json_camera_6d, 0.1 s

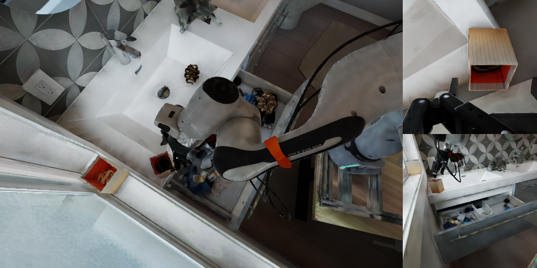R -105 74 648, -42 45 79, 40 87 -28, 88. Camera 751, -1 -30 -95
{"arm": {"position": [-0.105, 0.074, 0.648], "rotation": [0.814, -0.197, 0.546, 0.402, 0.871, -0.284], "gripper": 0.088}}

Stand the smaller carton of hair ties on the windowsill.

{"arm": {"position": [-0.109, 0.081, 0.657], "rotation": [0.813, -0.199, 0.547, 0.404, 0.870, -0.284], "gripper": 0.088}}
